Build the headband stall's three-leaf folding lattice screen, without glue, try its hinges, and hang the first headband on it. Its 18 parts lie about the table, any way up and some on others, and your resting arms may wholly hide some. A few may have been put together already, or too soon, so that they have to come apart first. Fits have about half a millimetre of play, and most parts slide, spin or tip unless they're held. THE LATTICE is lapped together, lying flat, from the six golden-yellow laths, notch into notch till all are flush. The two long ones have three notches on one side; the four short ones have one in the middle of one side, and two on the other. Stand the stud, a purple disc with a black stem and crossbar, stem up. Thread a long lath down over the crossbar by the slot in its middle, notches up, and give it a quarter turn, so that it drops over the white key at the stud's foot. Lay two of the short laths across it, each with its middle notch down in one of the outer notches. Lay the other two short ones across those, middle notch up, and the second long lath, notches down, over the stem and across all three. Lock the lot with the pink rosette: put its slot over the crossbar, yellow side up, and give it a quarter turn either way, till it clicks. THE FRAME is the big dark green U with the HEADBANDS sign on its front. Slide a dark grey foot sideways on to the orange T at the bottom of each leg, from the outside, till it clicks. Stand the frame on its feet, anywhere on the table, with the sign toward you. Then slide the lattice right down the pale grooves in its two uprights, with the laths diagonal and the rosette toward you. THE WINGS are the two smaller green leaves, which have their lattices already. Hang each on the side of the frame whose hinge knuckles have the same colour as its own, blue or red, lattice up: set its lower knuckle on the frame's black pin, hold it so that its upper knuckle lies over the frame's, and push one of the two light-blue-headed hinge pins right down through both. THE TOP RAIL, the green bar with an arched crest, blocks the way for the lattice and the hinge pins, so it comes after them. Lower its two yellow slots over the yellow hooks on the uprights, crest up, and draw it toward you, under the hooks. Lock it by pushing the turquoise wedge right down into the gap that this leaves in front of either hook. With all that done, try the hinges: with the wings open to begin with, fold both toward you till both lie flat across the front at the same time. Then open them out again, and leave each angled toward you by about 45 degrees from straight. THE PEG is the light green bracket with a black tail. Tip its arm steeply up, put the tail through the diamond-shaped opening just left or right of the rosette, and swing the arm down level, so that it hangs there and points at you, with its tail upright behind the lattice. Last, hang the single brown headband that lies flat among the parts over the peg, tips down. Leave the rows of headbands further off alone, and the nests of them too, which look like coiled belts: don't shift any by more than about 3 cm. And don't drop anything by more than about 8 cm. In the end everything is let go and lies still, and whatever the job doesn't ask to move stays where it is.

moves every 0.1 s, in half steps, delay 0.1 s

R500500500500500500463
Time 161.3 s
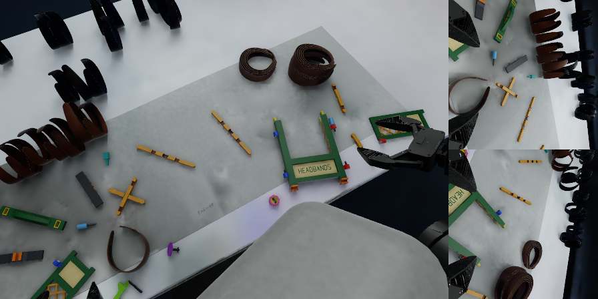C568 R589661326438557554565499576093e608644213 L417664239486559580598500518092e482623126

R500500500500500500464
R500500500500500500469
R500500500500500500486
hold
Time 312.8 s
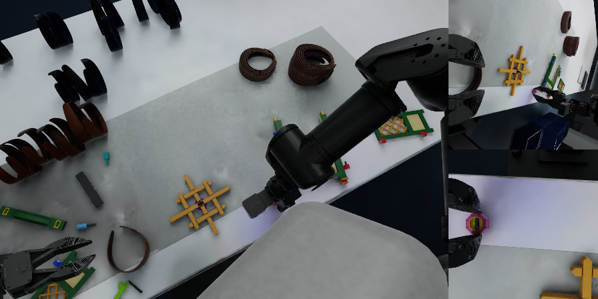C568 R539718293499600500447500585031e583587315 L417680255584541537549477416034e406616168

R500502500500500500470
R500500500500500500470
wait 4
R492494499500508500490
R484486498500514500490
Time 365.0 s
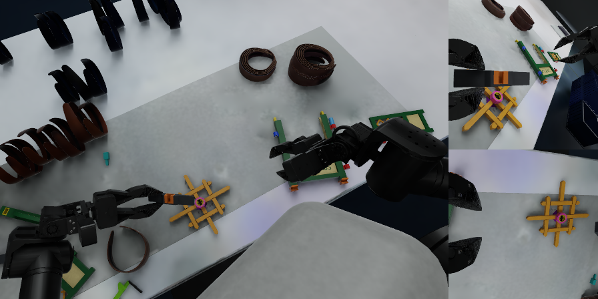C568 R538683314461591512460471587041e637612268 L456688290585544529501554416026e421639199

R676606577473548445500e465534532
R644574548475542457500e468528531
R590542527484528473500e477518522
R533516510493510489500e488508510
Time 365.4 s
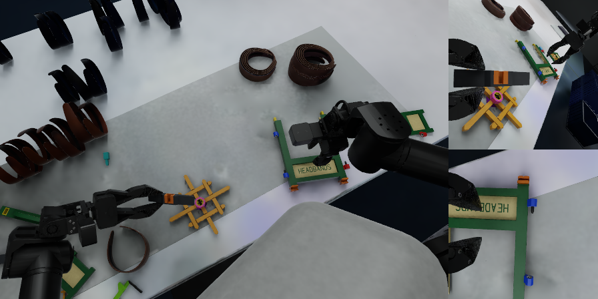C568 R570702327497600502483498599041e631618273 L456688290585544529501554416026e421639199

R504506501
hold
R499504497
hold
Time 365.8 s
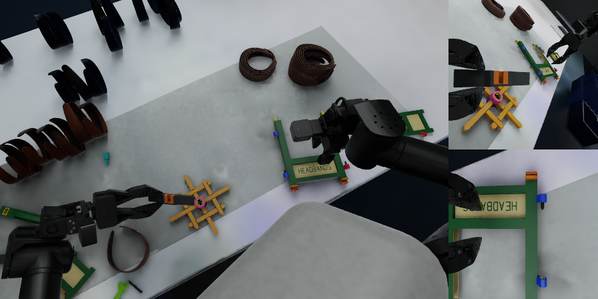C568 R573703328500600500485500599041e630619275 L456688290585544529501554416026e421639199

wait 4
R500508500
R500514500
R500518500
R499516502
R500514500
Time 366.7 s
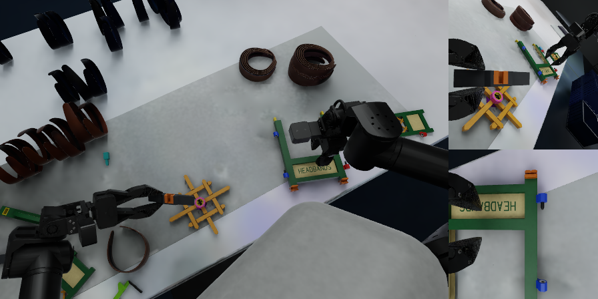C568 R573706327500600499485501599041e629620274 L456688290585544529501554416026e421639199

R499512502
R500512500
R500512500
R500510500
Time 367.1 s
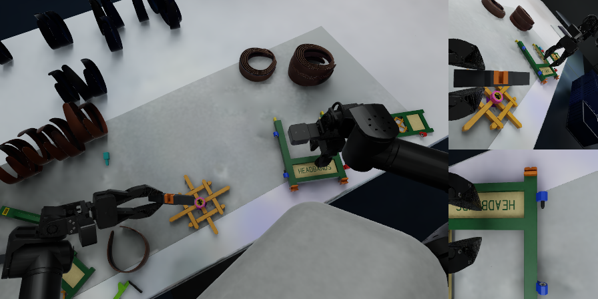C568 R573708327500600500485500599041e629621274 L456688290585544529501554416026e421639199

R500510500
R500506500
R500506500
R499508502
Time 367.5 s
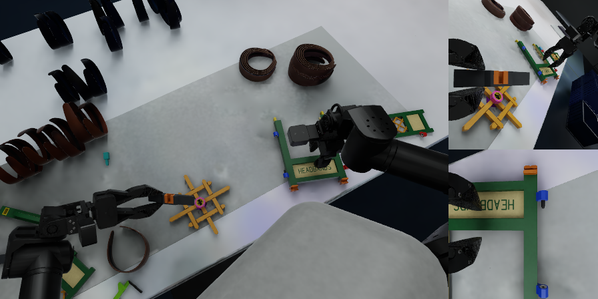C568 R573710327500600500485500599041e628622273 L456688290585544529501554416026e421639199

R500510500
R500508500
R499508502
R500510500
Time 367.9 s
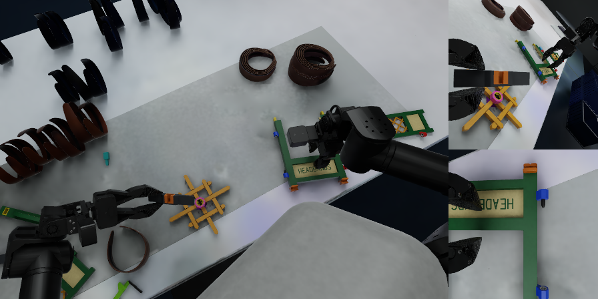C568 R573711327500600500485500599041e628623273 L456688290585544529501554416026e421639199

R500508500
R502508501
R502506501
R500504500499502502460
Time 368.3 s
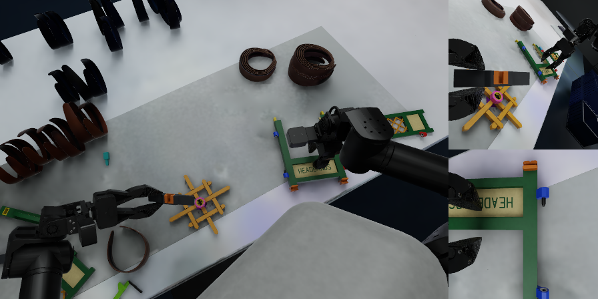C568 R573713328500600500485500599041e628623273 L456688290585544529501554416026e421639199

R498502499499502502460
R500500500500500500470
R500500500500500500481
R500500500500500500481
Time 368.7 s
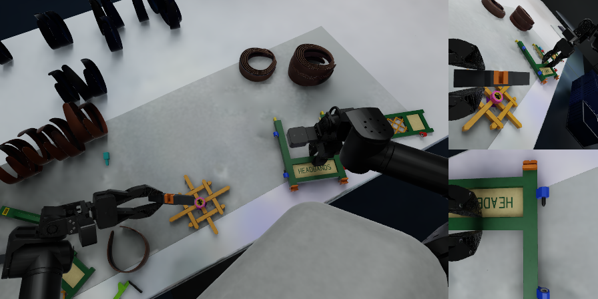C568 R573713327500600499486501599020e628623273 L456688290585544529501554416026e421639199

R500500500500500500481
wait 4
R500488500
R500476500
R499468502
R501466504
R501466503
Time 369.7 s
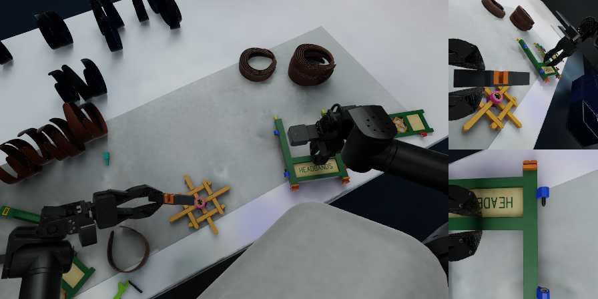C568 R573709327500600499486501599020e629622273 L456688290585544529501554416026e421639199

R499478502
R499490502
hold
hold
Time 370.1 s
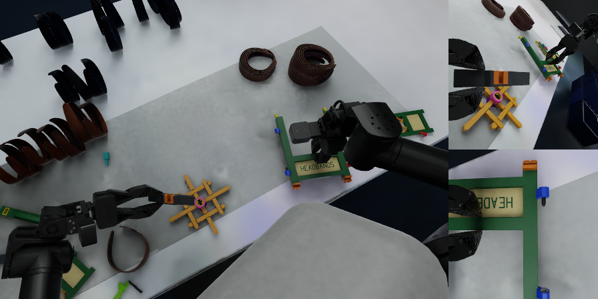C568 R573706327500600499486501599020e629620274 L456688290585544529501554416026e421639199

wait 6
Re501500498
R499498497501498503490e503502491
R495494496502496505490e509502480
R495490496505496508490e514504469
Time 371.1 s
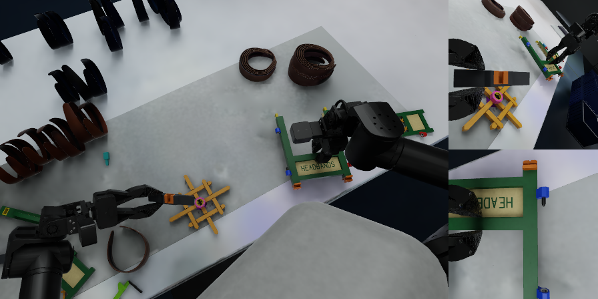C568 R573705327499600500485500599020e630620272 L456688290585544529501554416026e421639199

R499486496509496512490e520502458
R510482495509494510490e525498449
R519476494510494508490e526492446
R527472497513496505490e528486442
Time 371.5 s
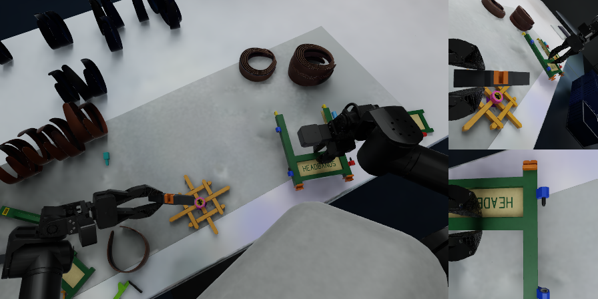C568 R573702326492600505481493598020e634619265 L456688290585544529501554416026e421639199

R535466502516494504490e530480441
R542462501515494501490e530474441
R549458501516494497490e527468444
R546458502517492495490e525466449
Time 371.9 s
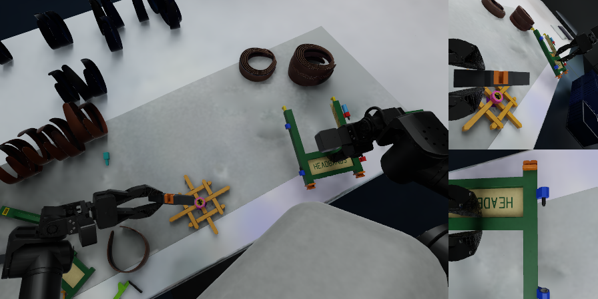C568 R580694327489598515477483596020e640615254 L456688290585544529501554416026e421639199

R544462501513494494490e520466456
R540466502511494493490e517468466
R529474502508494495490e511474474
R519484501505496498490e506484483
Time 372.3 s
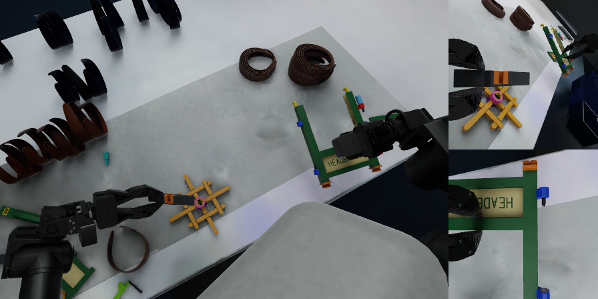C568 R588687327492597523471476593020e644609246 L456688290585544529501554416026e421639199

R508494503e503494492
hold
hold
hold
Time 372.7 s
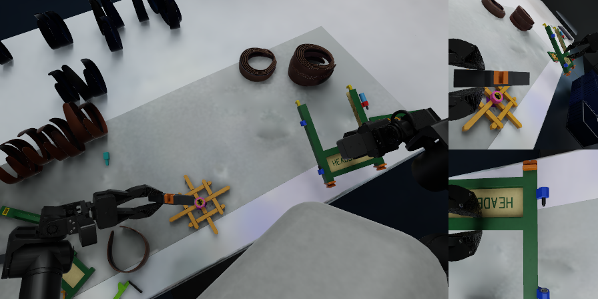C568 R589685327492597524469475592020e644607244 L456688290585544529501554416026e421639199

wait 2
R499502504502500501490e500502500
R492504516508498503490e497508501
R481508536514494503490e494516504
R468510552521488506490e491524507
R453512564526484510490e486530508
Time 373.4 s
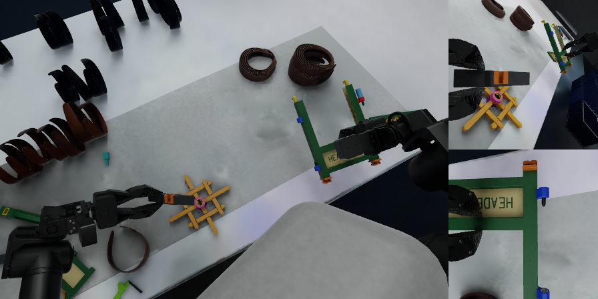C568 R586686332489594531467467588020e644610245 L456688290585544529501554416026e421639199

R442512571529482513490e484536509
R423510572532476516490e480542514
R404508569536472519490e475544516
R384504560537470522490e471548521
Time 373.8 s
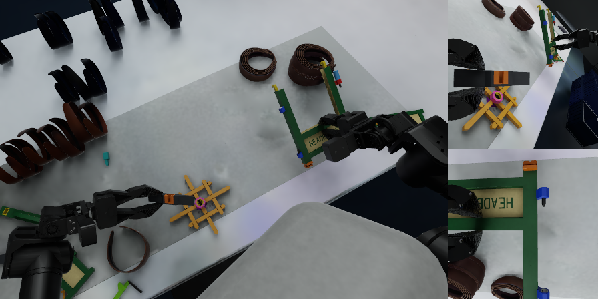C568 R571688347473583549458444571020e640617247 L456688290585544529501554416026e421639199

R369500544536466524490e467548526
R349494524535460528490e465546532
R340490501534456529490e461544537
R334484478531452532490e458542540
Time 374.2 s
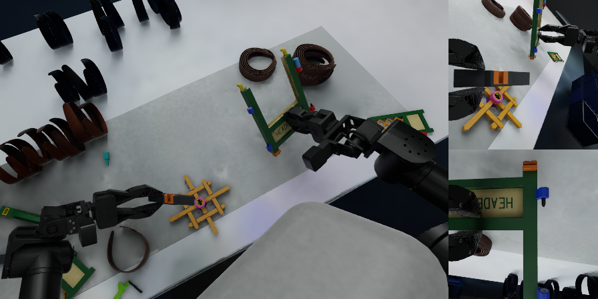C568 R543687354444560557456420541020e633626253 L456688290585544529501554416026e421639199

R333482450526450533490e455540543
R343480430522450534490e454534545
R355478409517446534490e452530549
R376480395512448532490e452524549
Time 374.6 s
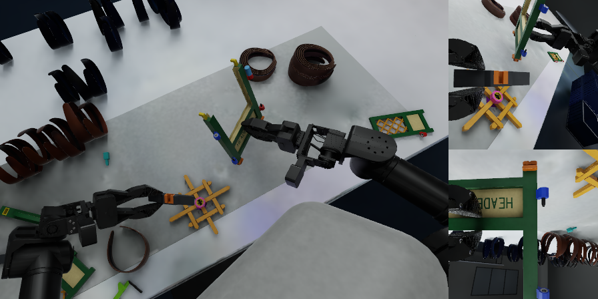C568 R509682341414532539469405510020e625633261 L456688290585544529501554416026e421639199

R399480393506450530490e455518547
R419482390501452526490e456514546
R440484397500456523490e459510543
R458486410497462520490e465506538
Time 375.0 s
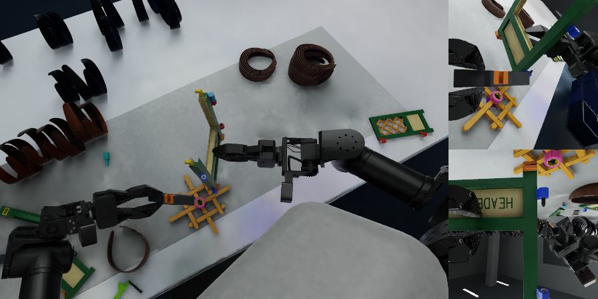C568 R490678317401511505489401498020e616637270 L456688290585544529501554416026e421639199

R474490425495468515490e469502531
R485490441496474511490e476500525
R492492459497482508490e482500519
R496496477499490504490e490500511
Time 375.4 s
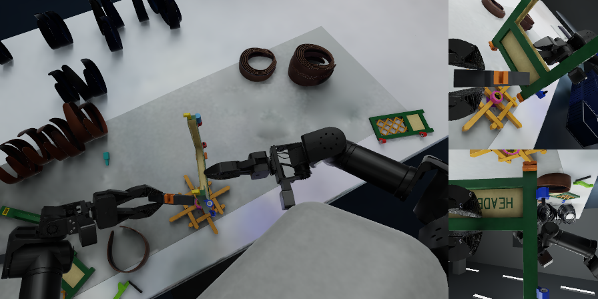C568 R486676302401501483499400500020e611638276 L456688290585544529501554416026e421639199

R497498490e494500504
hold
hold
hold
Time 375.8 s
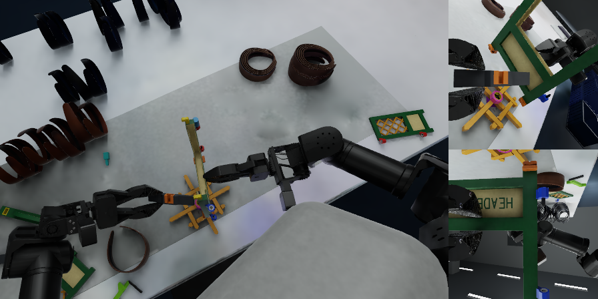C568 R485676300402500480500400500020e610638277 L456688290585544529501554416026e421639198

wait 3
L501498481489496502490
L501494462476490506490
L501506445472488511490
L503522439471490511490
L504532436469490510490
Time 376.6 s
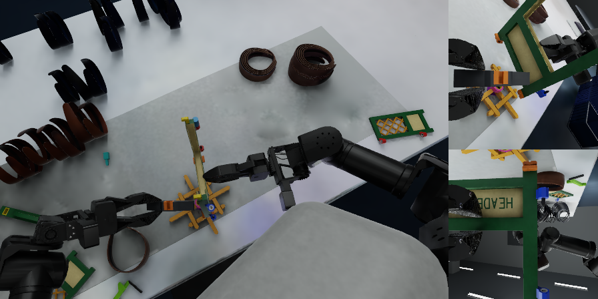C568 R485676300402500480500400500020e609638277 L455689282581552528506540408026e417635186

L503532439469488510490
L503532439468488512490
L505532440468488512490
L524530447469490510490
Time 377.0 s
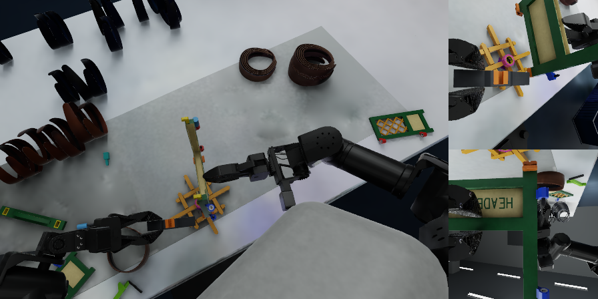C568 R485676300402500480500400500020e609638277 L455696270574564521513518402026e413630176

L541530451469490510490
L563516478481494506490
L573506503493498502490e524532504
L574500514498500499490e529540513
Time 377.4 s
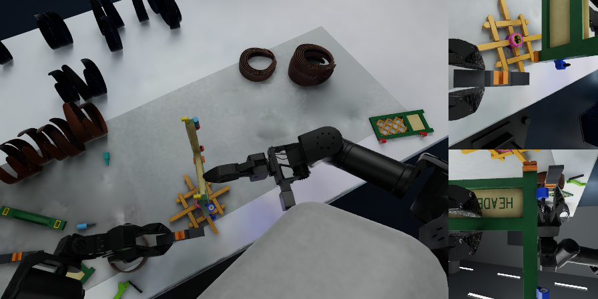C568 R485676300402500480500400500020e609638277 L463702264568572514519501402026e413628172

L550498510
L537498509
L534500512
L538496514
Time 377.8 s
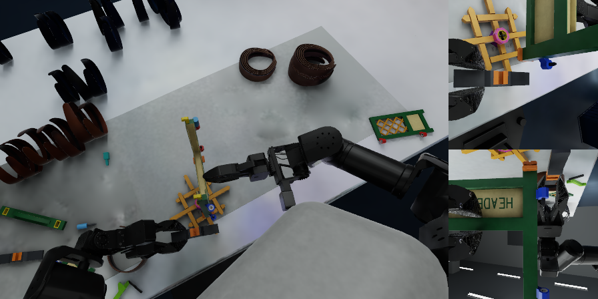C568 R485676300402500480500400500020e609638277 L473702266568572513519500402026e417633174

L530496511
L524496509
L521496508
L516498508
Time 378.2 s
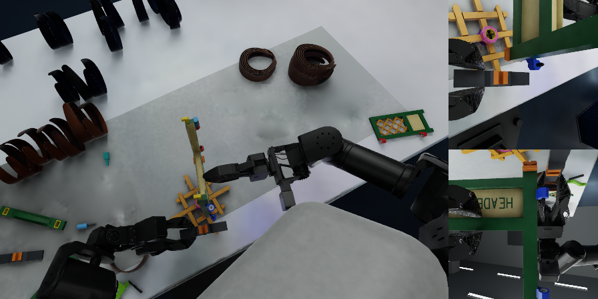C568 R485676300402500480500400500020e609638277 L478702267569572513519500402026e419636176

L514498507
L512498507
L511498504
L511498504
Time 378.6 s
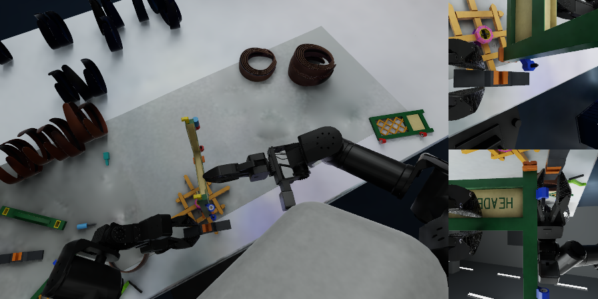C568 R485676300402500480500400500020e609638277 L481702268569572513519500402026e420637177

L509498505
L507498505
L503498503
hold
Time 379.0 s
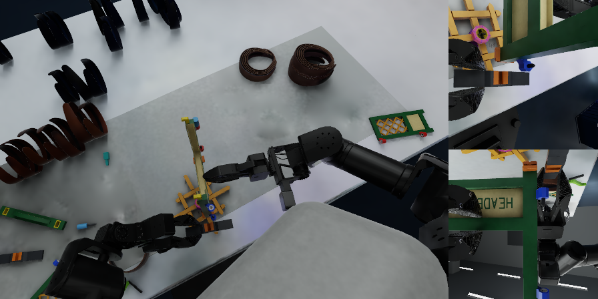C568 R485676300402500480500400500020e609638277 L482702269569571513519500402026e420638178

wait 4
L501498509
L501498515
L499500515
L498502512
L497500509
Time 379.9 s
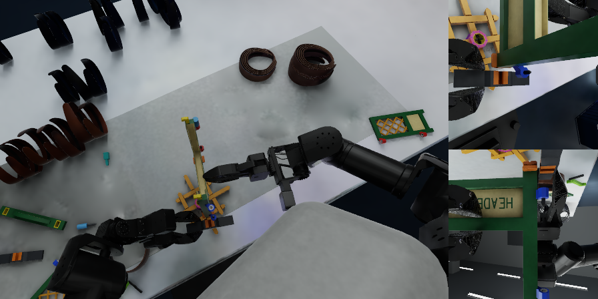C568 R485676300402500480500400500020e609638277 L482701272569571514519501402026e421638180

L497500509
L497502509
L497502509
L496500511
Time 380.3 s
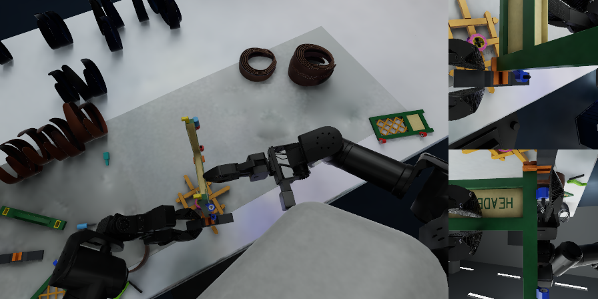C568 R485676301402500480500400500020e609638277 L482701273569571513519500402026e421639181

L497500509
hold
hold
hold
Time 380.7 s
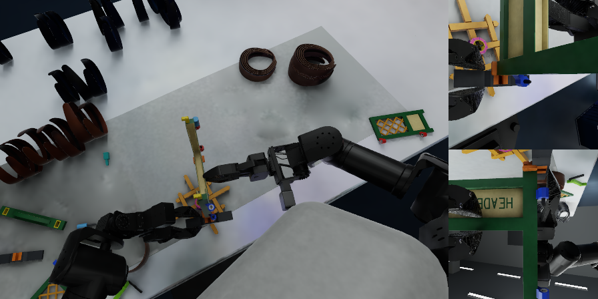C568 R485676301402500480500400500020e609638277 L482701275569571514519501402026e421639183

L497500508499500502490
L496500516
L498500518
L496500518504500501490
L496500516
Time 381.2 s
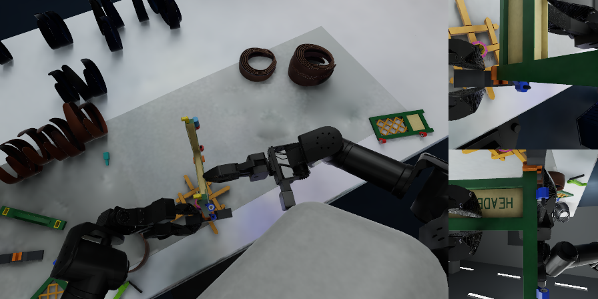C568 R485676301402500480500400500020e609638277 L481701277568572513519501402026e422640185

L497500509
L497500509
L497500509
L495500513
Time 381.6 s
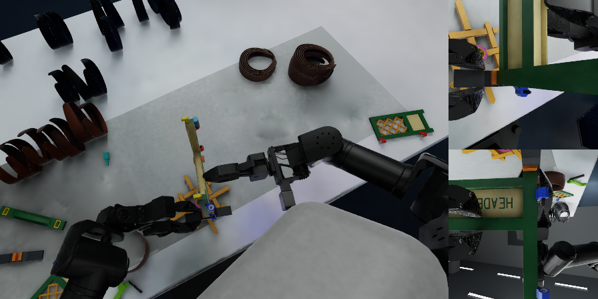C568 R485676301402500480500400500020e609638277 L481701279568572514518501402026e422640186

L496500516504498501490
L496500511
L497500509
R501500496 L495498507
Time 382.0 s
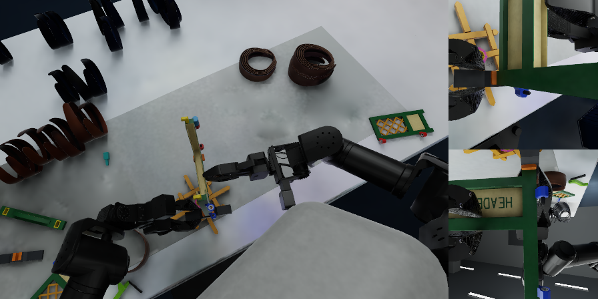C568 R485676301402500481500400500020e609638277 L481702280568572514518502402026e422640187

R501500496 L495498507
L495498507
L495498507
L495498507
L496498505
L496498505
L496498505
L496498505
L496498505
L496498505
L499498504
L499500502
L499498502502500501514
L497498501500500500514
L497498501500500500511
